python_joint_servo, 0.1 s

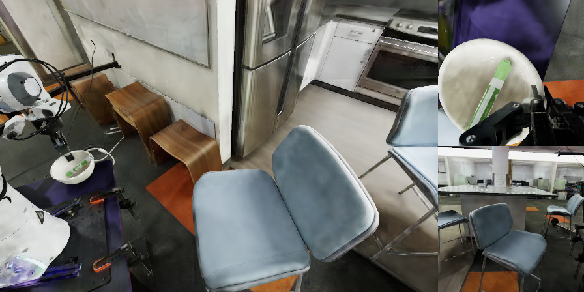R joints 48 0 28 -163 -9 150 70, 78 291 287, 1 -22 -98, -21 95 -22, 7. Camera 349 -415 849, 30 64 -71, 90 -44 -2
arm.servo_j([0.845, -0.008, 0.484, -2.852, -0.151, 2.626, 1.228])
arm.gripper.move(0.007)

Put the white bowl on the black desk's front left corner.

arm.servo_j([0.841, 0.042, 0.478, -2.857, -0.202, 2.678, 1.285])
arm.gripper.move(0.000)
